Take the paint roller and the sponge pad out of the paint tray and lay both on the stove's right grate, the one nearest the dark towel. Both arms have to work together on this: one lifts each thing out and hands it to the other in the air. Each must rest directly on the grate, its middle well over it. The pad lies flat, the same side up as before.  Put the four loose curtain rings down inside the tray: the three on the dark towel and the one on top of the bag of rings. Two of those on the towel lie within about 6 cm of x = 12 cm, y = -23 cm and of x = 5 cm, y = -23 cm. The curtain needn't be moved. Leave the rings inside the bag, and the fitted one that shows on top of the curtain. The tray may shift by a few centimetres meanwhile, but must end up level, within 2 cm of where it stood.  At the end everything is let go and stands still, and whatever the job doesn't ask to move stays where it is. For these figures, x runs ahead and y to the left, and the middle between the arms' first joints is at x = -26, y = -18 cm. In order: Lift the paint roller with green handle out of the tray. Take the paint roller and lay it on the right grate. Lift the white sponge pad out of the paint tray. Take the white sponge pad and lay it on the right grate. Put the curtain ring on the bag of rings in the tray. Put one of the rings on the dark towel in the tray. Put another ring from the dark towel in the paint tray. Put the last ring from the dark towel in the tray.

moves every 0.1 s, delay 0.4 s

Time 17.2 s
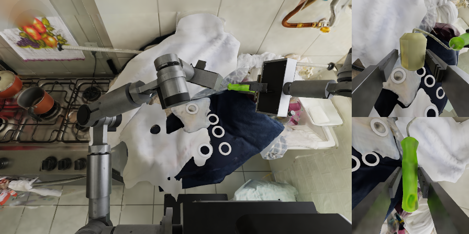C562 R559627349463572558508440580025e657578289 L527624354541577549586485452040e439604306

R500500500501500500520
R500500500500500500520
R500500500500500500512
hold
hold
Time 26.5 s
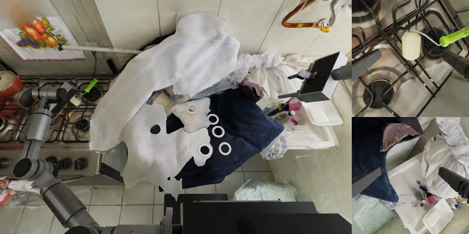C562 R612640359476588541552476582092e680585278 L354698381481586547562474574092e382637276

R618591513492529507500e523538491
R631591496494530501500e521535487
R632581479495528497500e519531485
R620565469496523494500e515525486
R595545468497517493500e511517488
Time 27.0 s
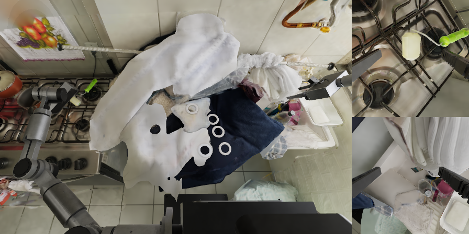C562 R654677375471588537584505555092e690603278 L354698381481586547562474574092e382637276

R557525477498510495500e506509493
R520509490499504498500e502503497
R502501498
R500500500
hold
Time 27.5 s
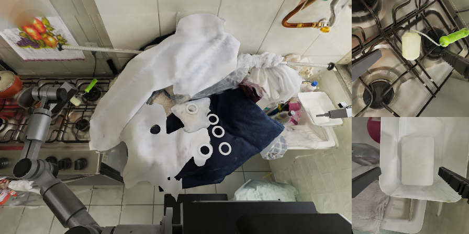C562 R715712364494592538599500515092e699616271 L354698381481586547562474574092e382637276

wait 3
R499505502
R499509504
R499511505
R499511505
R499511504500499500500
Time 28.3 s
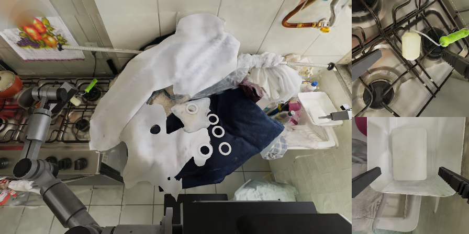C562 R717713363496592538599499513092e699617271 L354698381481586547562474574092e382637276

R499511504
R499511504
R499511504
R499509504
R499508503
